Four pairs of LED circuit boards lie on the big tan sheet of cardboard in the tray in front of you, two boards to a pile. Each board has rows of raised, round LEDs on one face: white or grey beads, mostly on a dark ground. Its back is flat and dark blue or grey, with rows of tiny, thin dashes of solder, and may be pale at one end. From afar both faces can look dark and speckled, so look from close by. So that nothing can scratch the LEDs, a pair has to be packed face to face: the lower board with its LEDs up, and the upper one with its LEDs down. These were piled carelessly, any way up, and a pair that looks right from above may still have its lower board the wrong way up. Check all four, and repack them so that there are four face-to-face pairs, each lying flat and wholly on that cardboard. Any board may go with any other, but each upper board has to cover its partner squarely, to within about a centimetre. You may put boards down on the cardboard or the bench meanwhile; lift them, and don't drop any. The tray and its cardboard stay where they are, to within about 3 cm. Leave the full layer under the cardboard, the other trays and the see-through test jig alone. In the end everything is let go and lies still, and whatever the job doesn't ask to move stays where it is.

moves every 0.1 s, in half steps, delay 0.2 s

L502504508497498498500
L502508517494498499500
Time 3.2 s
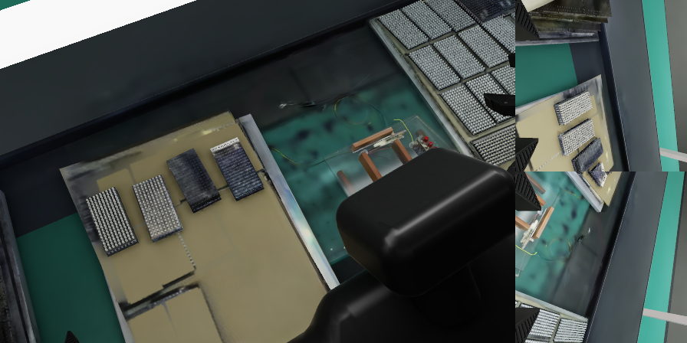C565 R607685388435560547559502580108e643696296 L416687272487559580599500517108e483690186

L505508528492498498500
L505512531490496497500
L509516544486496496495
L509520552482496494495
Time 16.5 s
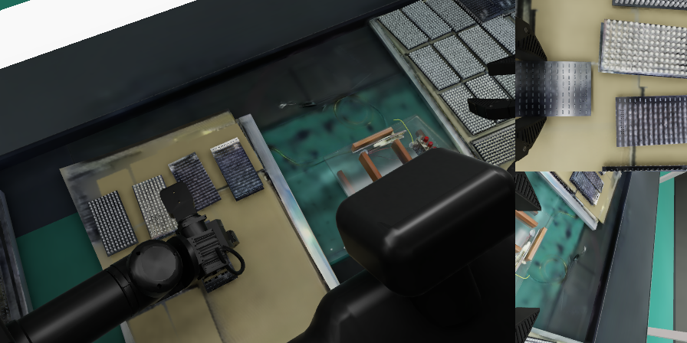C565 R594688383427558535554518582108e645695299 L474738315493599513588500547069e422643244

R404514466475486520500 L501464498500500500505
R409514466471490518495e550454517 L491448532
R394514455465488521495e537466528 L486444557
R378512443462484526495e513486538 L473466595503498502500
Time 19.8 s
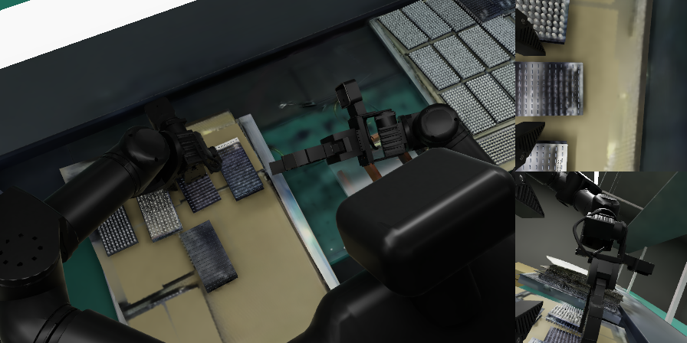C565 R503704348407492464479592533096e624705320 L462741359492599513587500549079e432641278

L503504499500500500479
L503502499500500500485
L501502498500500500488
L501502498498500499488
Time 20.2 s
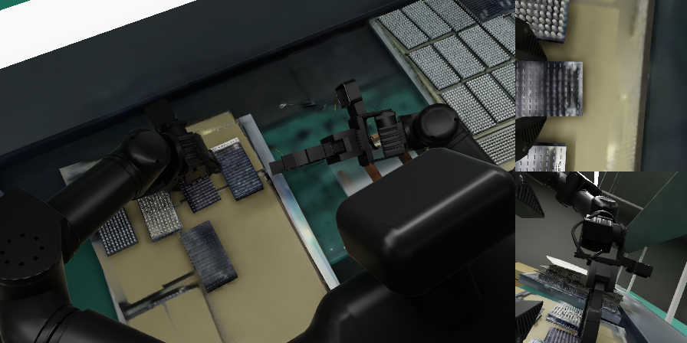C565 R503704348407492464479592533096e624705320 L462742359492599513587500549068e432642278

L503502499498500499488
L501480498
L501460498
L505424503508502493490
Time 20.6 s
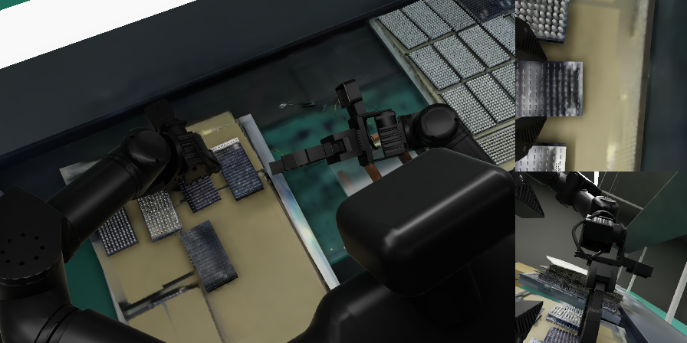C565 R503704348407492464479592533096e624705320 L462741359493599512587501550068e431641277

L510400503515504486490
L516414500524506475490
L523436500532508468490
L522458490532510465490
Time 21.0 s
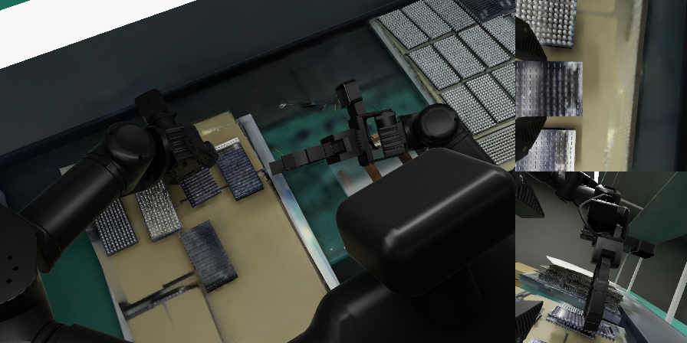C565 R503704348407492464479592533096e624705320 L465725359504597522587486546068e427638268

L527464490533510463490
L525470489533508463490
L526472487531508462490
L526472487530508464490
